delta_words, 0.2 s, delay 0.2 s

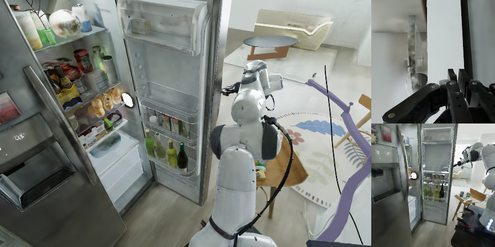R 199 633 1014, -72 47 51, -59 -2 -81, 10. Camera 1762, -1 66 75, 100 1 0

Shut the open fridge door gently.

R left 11 up 1 near 34 tipaway 1 tipright 1 open 1
